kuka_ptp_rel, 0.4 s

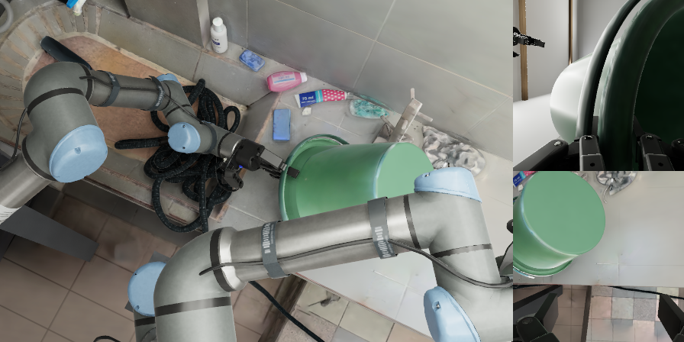R joints -146 -105 -51 -109 104 -56, 269 -820 595, 25 6 -97, 0 -100 -6, 87. L joints -129 -147 -88 -91 -38 -120, 393 -462 197, -10 -93 35, -4 -35 -94, 27. Camera 23 -497 1535, 24 9 -97, 42 -91 2

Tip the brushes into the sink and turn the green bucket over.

L: PTP_REL {A1 1.53, A2 1.28, A3 -1.27, A4 -5.45, A5 3.18, A6 4.26}
L: GRIP(0.4)
